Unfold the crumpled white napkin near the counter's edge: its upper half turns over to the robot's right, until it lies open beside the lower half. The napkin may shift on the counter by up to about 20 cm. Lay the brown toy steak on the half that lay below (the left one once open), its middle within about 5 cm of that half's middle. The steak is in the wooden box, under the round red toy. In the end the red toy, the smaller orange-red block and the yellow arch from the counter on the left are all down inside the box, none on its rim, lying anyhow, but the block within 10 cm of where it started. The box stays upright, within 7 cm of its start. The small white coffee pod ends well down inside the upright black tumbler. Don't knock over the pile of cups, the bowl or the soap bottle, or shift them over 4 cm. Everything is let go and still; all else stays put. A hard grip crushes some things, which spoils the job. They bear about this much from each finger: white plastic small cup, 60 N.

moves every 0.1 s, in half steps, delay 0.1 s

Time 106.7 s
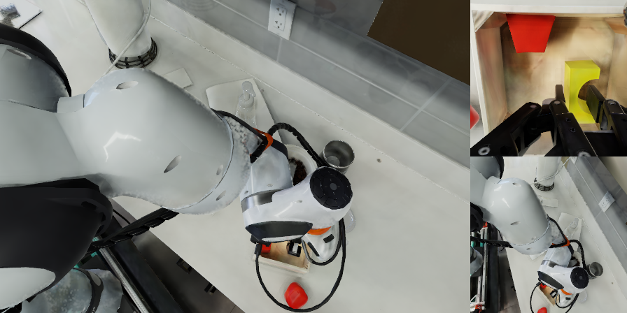C564 R535699292500600500525500597026e454551274

R500410498498538500500
R496382496498546502500
R495384480498550502500
R495398462498554502500
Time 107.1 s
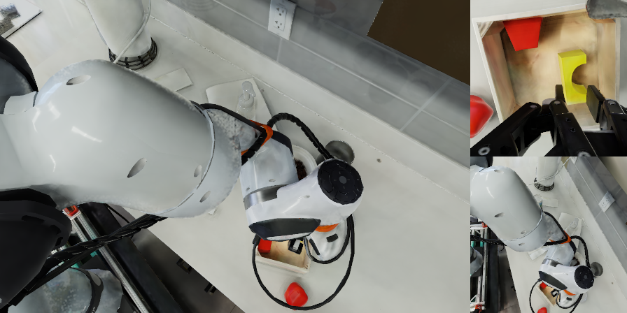C564 R536688292500600501541499591026e449547271

R495434431496554502540
R494468411496554502540
R495490427494540502540
R497500424494538502536
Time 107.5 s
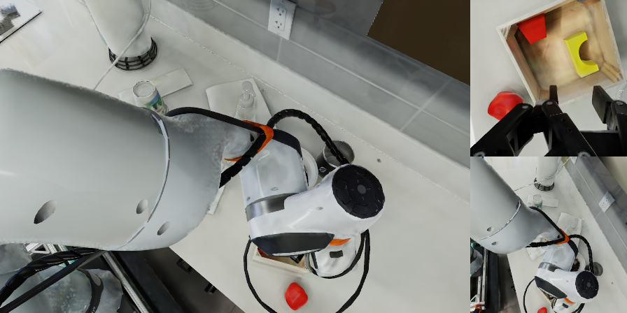C564 R537677283500600502563498578042e442543264

R499500420494538502528
R503498422496536500519
R504496414496540500510
R506496412496546500500
